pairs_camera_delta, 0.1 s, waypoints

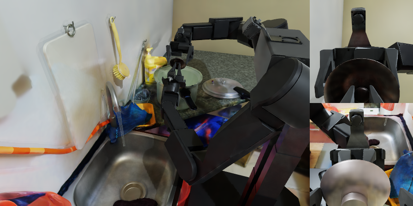R 102 -191 943, -25 84 -48, -96 -15 24, 80. L 101 -170 931, 20 -95 24, 96 15 -21, 15. Camera 656, 0 -82 -57

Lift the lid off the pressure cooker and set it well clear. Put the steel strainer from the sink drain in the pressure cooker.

R: position x=+3 y=+2 z=-3 rotation rx=+0.5 ry=-0.9 rz=-0.5 grip=-16 | L: position x=+0 y=+0 z=+0 rotation rx=+0.2 ry=-0.1 rz=-0.1 grip=-15
